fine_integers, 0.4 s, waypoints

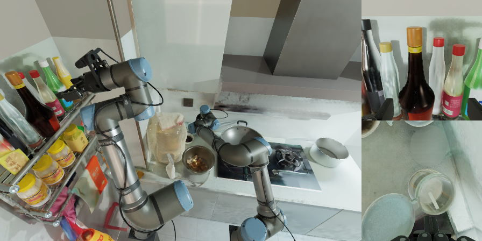R 763 -70 160, 28 -20 -94, 86 -37 34, 2. L 134 510 916, -5 96 -26, 100 5 1, 87. Camera -345 25 1255, 73 10 -67, 14 -99 0
76330,-7036,15996,23545,15246,1867,151,13383,50973,91570,-13536,-14350,-10429,8745

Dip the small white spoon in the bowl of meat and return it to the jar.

80401,-9298,10840,21545,18029,124,1817,13376,50976,91577,-13552,-14351,-10449,8719
